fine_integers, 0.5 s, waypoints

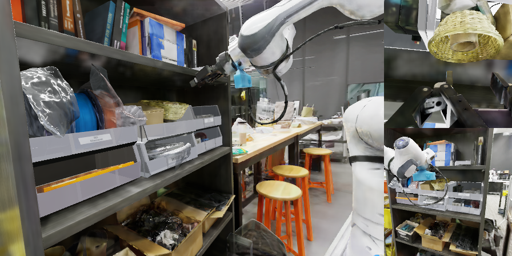R 508 61 714, 88 27 -39, -32 95 -6, 52. Camera -25 541 624, 76 -64 -11, -65 -76 -5
50795,6055,71353,-3567,19461,1539,5196

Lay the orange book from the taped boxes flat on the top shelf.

46907,5216,76070,-5586,17896,-1721,5216
